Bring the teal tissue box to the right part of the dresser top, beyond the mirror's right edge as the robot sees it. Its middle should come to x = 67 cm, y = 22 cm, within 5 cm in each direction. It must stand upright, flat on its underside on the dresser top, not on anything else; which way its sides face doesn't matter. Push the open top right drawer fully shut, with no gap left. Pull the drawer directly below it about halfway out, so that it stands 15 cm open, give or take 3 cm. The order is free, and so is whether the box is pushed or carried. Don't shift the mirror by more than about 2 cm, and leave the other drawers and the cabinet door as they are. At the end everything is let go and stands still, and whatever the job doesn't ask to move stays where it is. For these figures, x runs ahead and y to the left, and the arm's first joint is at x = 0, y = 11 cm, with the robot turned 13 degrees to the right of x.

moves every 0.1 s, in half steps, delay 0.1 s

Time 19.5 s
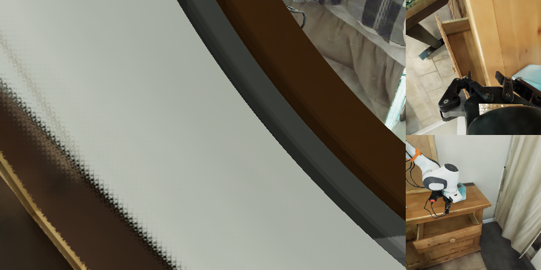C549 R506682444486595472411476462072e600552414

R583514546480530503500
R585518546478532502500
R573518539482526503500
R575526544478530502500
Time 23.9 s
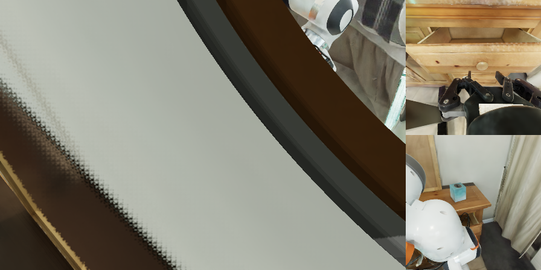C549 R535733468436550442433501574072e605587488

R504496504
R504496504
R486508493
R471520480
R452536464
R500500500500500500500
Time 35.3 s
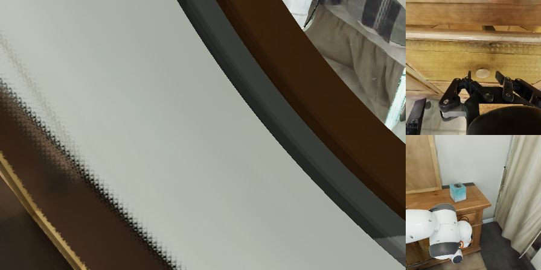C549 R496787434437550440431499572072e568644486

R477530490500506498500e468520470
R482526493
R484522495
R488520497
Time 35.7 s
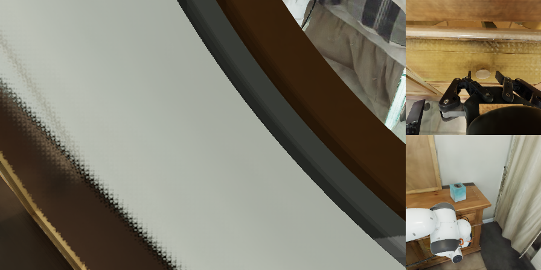C549 R494788433437550441431500572072e565645484

R490518501500506500500
R492518501498506500500
R492518501498506500500
R494516500
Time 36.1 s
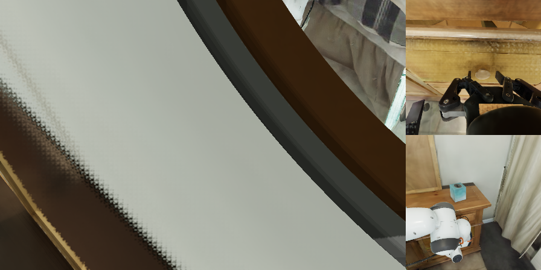C549 R494789433437550441431500573072e564645484

R494512498
R496508498
R496502500
hold
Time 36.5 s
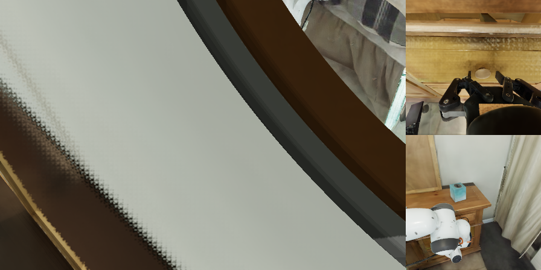C549 R493791432436550442433500574072e564647483

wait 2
R502496500
R502496500
R502496500
R502496500
R502496500
R502496500
R502496500500500500460
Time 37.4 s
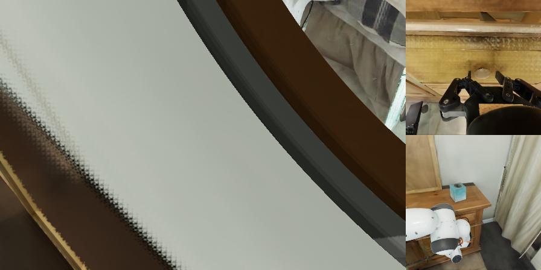C549 R493791433436550442433500574072e564647482

R502496500500500500460
R502496500500500500460
R502496500500500500460
R500496502500500500460
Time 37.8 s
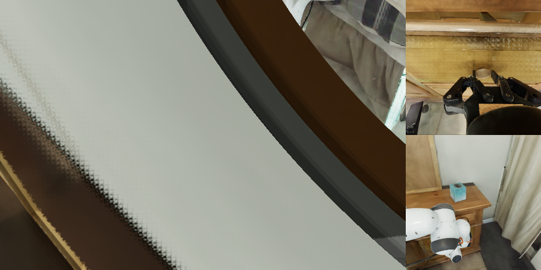C549 R493791432436550442433500574048e564647482

R498496504502500500460
R498496504502500500460
R498496504502500500460
R498496504
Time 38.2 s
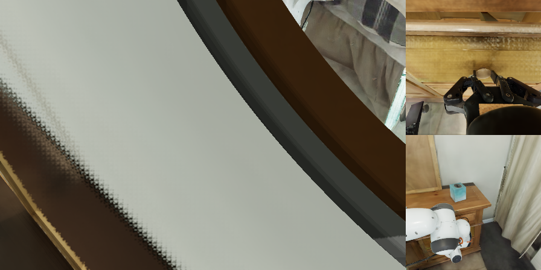C549 R493791432436550442433500574047e564647483

R498496504
R498496504
R498496504
R505496508
R511496515
R524496526
R535496537
R552496552e517478517
R566496563e521478522
R577496572
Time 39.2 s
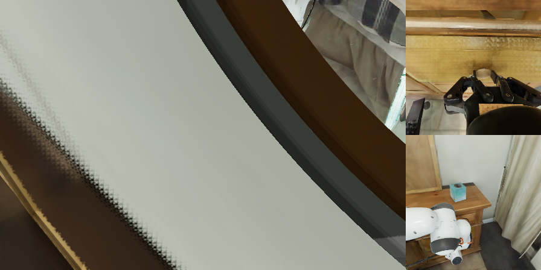C549 R497791436437552442433500574047e565645484

R581496576
R583496576
R577496572
R558496554
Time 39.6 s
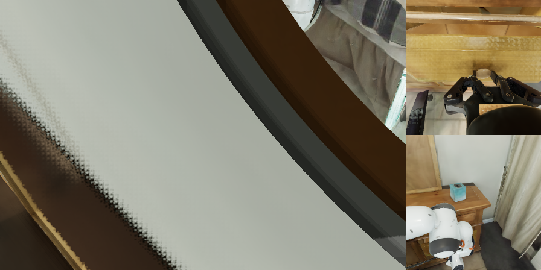C549 R508791446437552443433500574047e568642487

R549496546
R539496537
R534496533
R530496530e510498507
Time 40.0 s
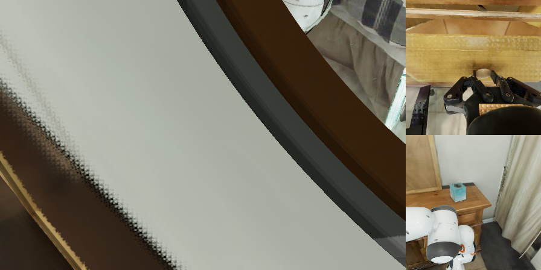C549 R516791452436552444433499575047e572641490

R524496524e508500505
R521496522
R519496519
R517496517
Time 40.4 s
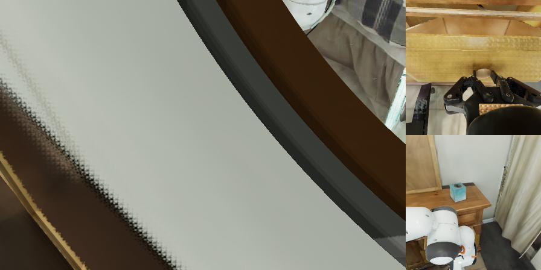C549 R519791455436552444433499575047e573640490

R519496519
R519496519
R517496517
R513496515494498502490
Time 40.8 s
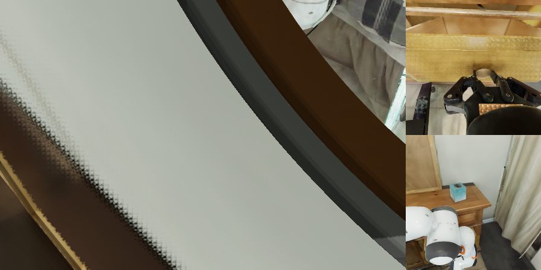C549 R521791457436552444434499575047e573640491

R509496511494498502490
R507496509494498502490
R506496506494498502490
R504496506494498502490
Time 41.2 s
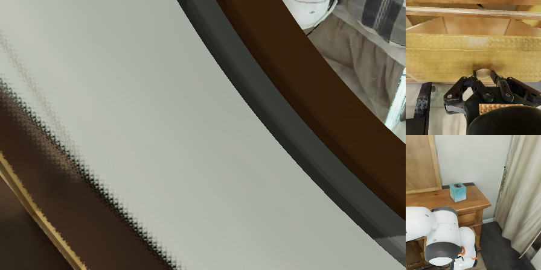C549 R522791458436552444434499575047e574640491

R504496506494498502490
R500496502
R494496498
R490496493
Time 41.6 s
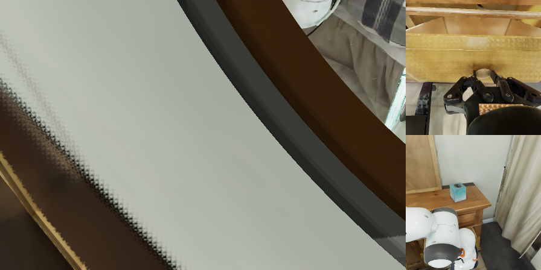C549 R523791459436552443433499574047e575640492

R488496493
R488496493
R488498493
R488498493
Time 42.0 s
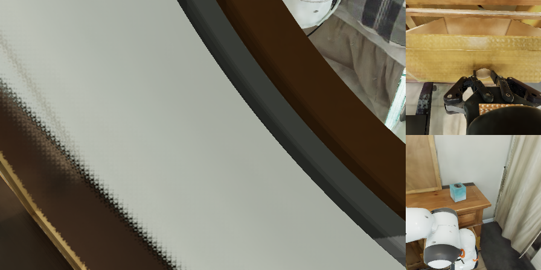C549 R523791459436551442433500574047e575640492

R488498493
R488498493498500502540
R490498493500500500540
R490498495500500500540
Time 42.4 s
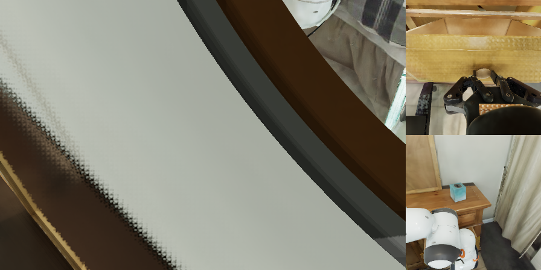C549 R522790459436549442433500574051e575640492

R508510501504500496532
R524520500506498494523
R528522498507498492514
R528522498507498492505
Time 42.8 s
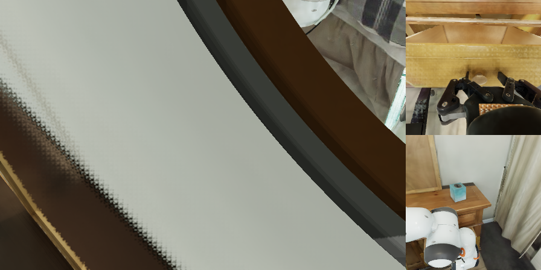C549 R519788459434547441433500574084e575640492

R522518496504498494500
R514514495
R506508496
R502506498
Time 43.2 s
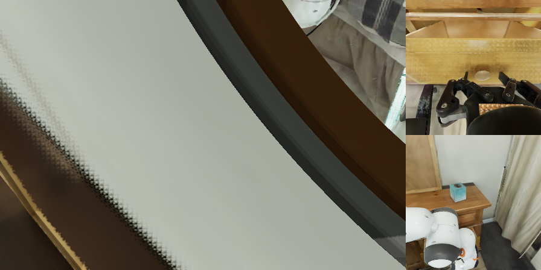C549 R522790459436550442433501574087e575640492

hold
hold
hold
R509496515
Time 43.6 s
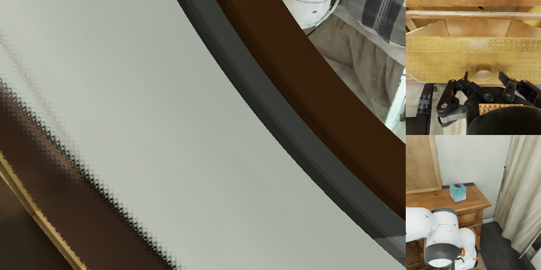C549 R522791458437551441432501573087e575640491

R522490526
R539474543
R550454556
R552420558
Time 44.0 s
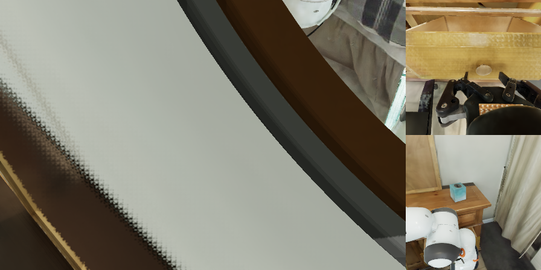C549 R526792461438553442432500574087e575639492

R554390552496500506500
R540400533496500506500
R525422512494500504500
R512446495494498504500
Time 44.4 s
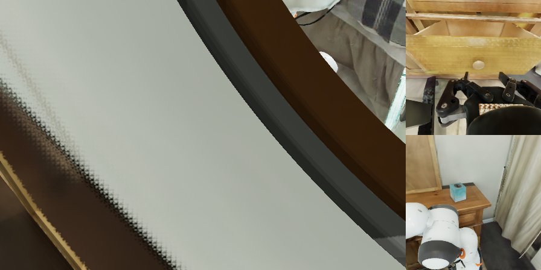C549 R533783471436553444433499575087e579631494

R507464484494498504500
R505472484494496504500
R503476488494498504500
R500478494496498504500
